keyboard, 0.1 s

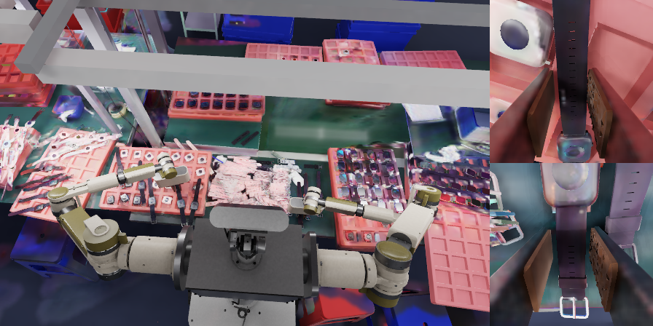R 284 1335 430, 0 100 -1, 100 0 -9, 28. L -321 1296 556, -1 100 -1, 97 1 25, 24. Camera 1357, 1 88 47, 100 -1 0

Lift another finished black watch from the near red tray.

R> x1 L> d1 x11
